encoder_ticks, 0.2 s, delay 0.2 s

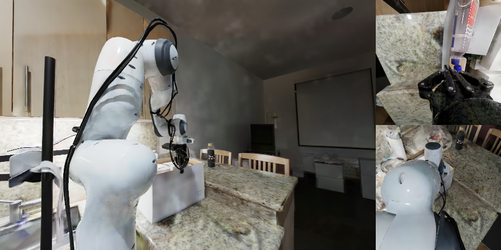R joints 11 10 20 -126 -5 136 42, 470 288 242, 0 0 -100, 10 100 0, 4. Camera -84 -341 502, 70 71 3, 71 -70 -4
2176,2158,2281,616,1991,3592,2524,4

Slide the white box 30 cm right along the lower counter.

2176,2134,2279,623,1995,3558,2519,0
